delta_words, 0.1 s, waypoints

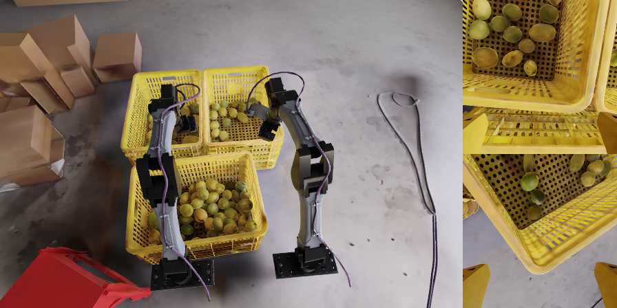R 142 806 652, -6 93 36, 36 -31 88, 92. L -218 810 627, -3 94 35, 98 -5 20, 92. Camera 1158, -1 84 54, 100 1 0

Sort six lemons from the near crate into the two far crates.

R left 1 tipaway 0 open 1 L right 1 up 2 cw 1 close 1
